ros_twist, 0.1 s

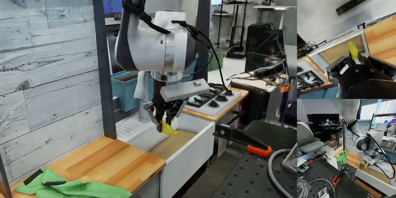R 591 -240 57, 7 -6 -100, 37 93 -3, 25. Camera 180 321 434, 60 -71 -38, -76 -64 0

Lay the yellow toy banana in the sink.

twist: {linear: {x: 0.018, y: -0.071, z: -0.120}, angular: {x: 0.02, y: 0.00, z: -0.17}}
gripper: {position: 0.000}
